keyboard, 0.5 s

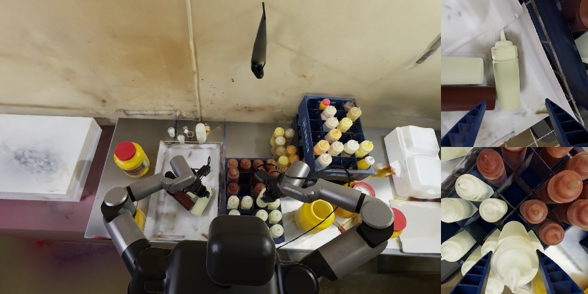R 237 1083 328, -16 98 13, 68 1 73, 55. L -76 1190 360, 22 97 -4, 84 -21 -50, 76. Camera 1359, 2 88 47, 100 -2 0

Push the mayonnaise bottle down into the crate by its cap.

R> s1 x40 L> a3 f7 s7 q1 j1 x1
